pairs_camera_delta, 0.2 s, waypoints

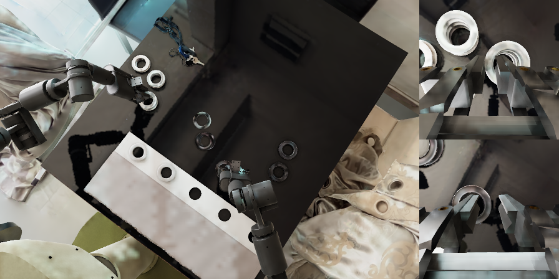R 83 106 1175, 3 -15 99, 100 10 -1, 28. L -236 -169 1210, 35 8 93, 29 94 -19, 14. Camera 1202, 0 -19 -98

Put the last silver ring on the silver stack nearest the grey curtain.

R: position x=-1 y=-3 z=+2 rotation rx=+0.5 ry=+0.3 rz=+0.1 grip=+3 | L: position x=+0 y=+0 z=+2 rotation rx=+0.0 ry=-0.4 rz=+0.0 grip=-3
